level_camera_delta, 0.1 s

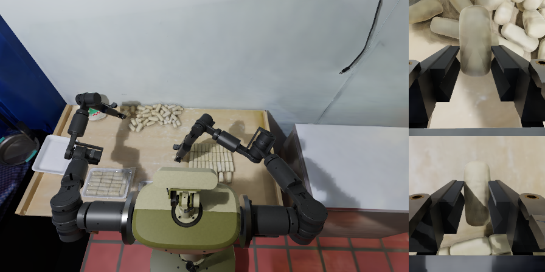R -127 1142 592, -34 94 8, 22 0 98, 23. L -503 1128 880, 24 88 41, 87 -1 -50, 30. Camera 1218, 2 84 54, 100 -2 0

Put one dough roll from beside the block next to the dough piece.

R500500500500500500499 L500503498500499500499
